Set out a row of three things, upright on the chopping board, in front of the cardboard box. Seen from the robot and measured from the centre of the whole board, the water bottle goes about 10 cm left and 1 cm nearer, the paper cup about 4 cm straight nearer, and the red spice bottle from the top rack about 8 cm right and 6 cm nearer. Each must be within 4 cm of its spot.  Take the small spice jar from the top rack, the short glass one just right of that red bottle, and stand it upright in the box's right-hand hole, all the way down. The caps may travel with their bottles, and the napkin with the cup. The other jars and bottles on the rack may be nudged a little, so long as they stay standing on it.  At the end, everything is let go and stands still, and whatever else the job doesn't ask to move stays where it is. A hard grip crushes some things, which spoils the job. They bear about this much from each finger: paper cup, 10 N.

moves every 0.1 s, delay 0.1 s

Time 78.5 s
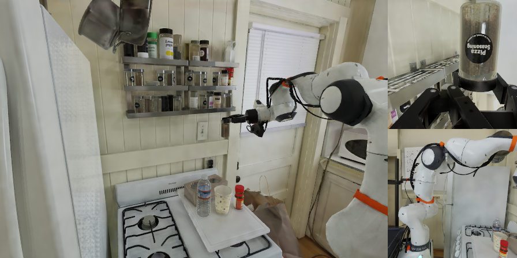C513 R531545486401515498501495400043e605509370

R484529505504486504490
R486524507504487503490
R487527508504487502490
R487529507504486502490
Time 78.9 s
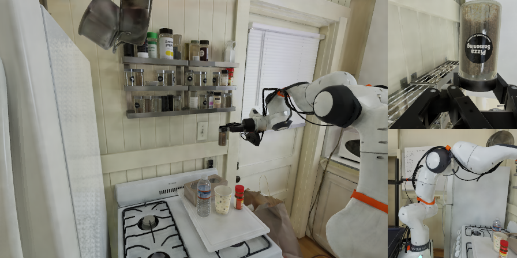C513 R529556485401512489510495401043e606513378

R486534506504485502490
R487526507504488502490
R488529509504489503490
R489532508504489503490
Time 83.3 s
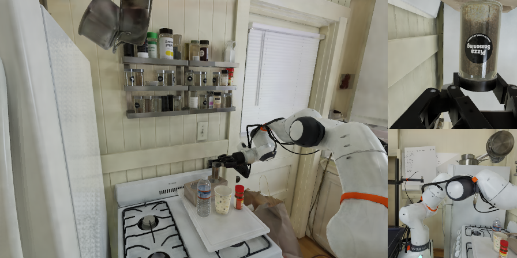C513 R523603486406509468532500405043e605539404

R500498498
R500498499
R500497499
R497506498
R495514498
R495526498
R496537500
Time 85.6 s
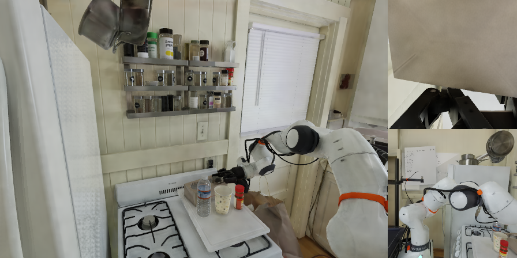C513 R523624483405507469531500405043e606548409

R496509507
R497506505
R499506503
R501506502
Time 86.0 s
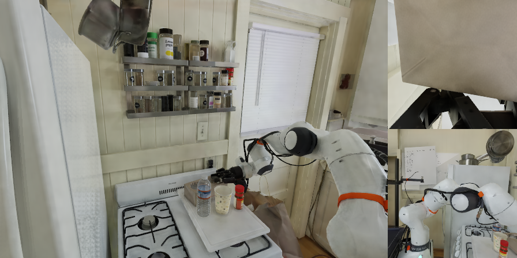C513 R521625484405508468532501405043e605550410

R502506501
R502506500498500498519
R502506500498500498519
R502505500498500499519
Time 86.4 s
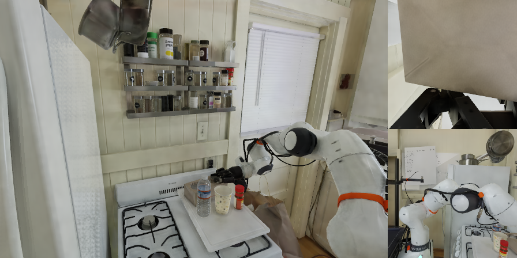C513 R521625485405508468532501405047e605550410

R502505499499500499513
R503493498
R503481498
R515467502
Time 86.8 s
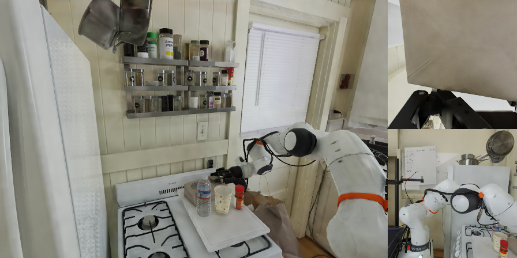C513 R521625485406508468532501405063e605551410

R526454505
R537449507
R543449506
R532461502
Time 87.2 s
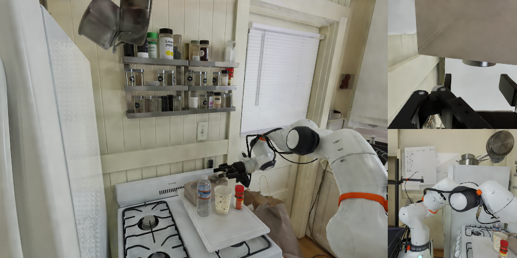C513 R527618489405510469531501405063e607549409

R519473497
R506482493
R500486491
R499486491
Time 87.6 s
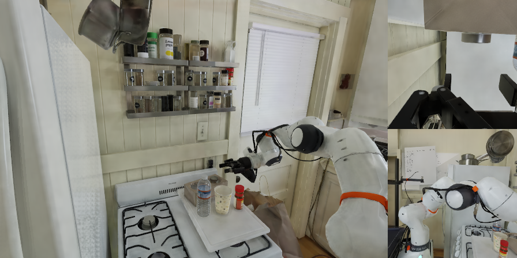C513 R534613491405510470530501405063e610547408

R499486492
R500487493
R501489496
R501492497
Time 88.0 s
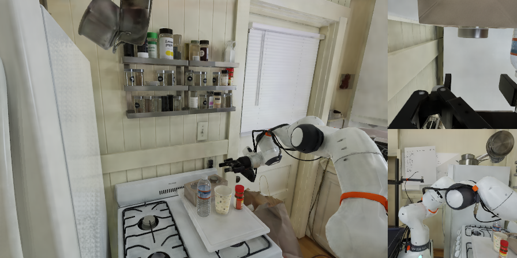C513 R533611489406509468532500405063e610546408

R501496497
R501500498
hold
hold
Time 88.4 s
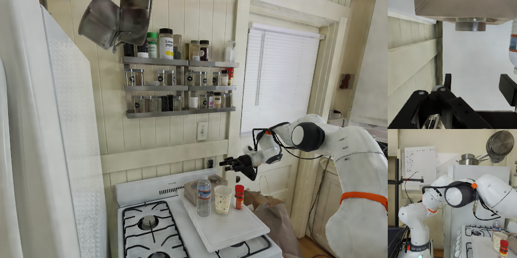C513 R534609489406509468533500405063e610545407

hold
R499499502
R499499503
R499499502
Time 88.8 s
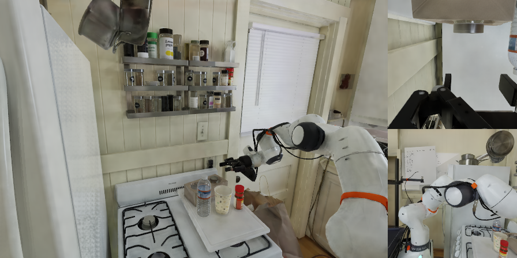C513 R534610488406509468532499405063e610545407

R499499502
hold
hold
hold
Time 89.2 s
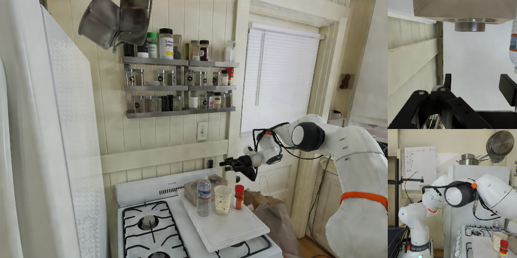C513 R534609488406508468532499405063e610545407

hold
hold
hold
hold
hold
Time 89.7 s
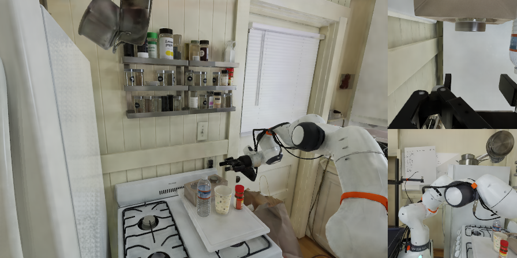C513 R534609489406508468532500405063e610545407

hold
hold
hold
hold
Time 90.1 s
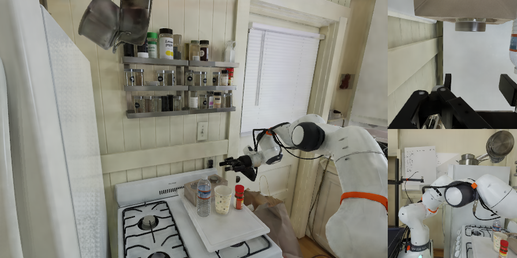C513 R534609488406508468532500405063e610545407

hold
hold
hold
hold
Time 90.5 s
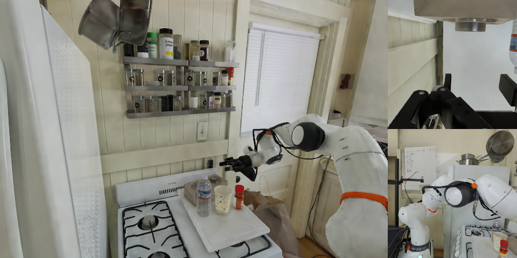C513 R533609488406508468532500405063e610545407

done
